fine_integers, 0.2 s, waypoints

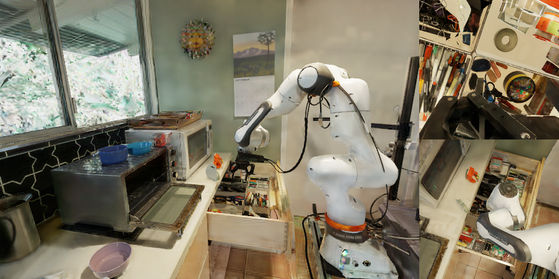R 443 -306 251, 18 7 -98, 88 42 20, 76. Camera 198 756 737, 35 -91 -22, -93 -35 -4
44254,-30584,25112,16099,25503,2434,7591

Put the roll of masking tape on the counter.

45671,-27847,16048,19503,23996,2918,7626
